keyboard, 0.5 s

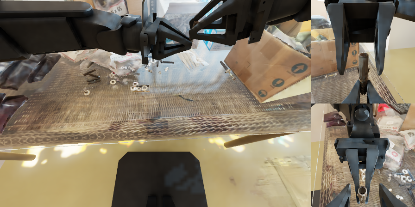R 79 102 232, -89 42 17, 19 0 98, 35. L 68 133 231, 98 3 -18, -18 0 -98, 8. Base. Camera 332, 0 86 50, 100 0 0

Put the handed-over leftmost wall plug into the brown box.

R> a1 f1 s3 x35 L> x8
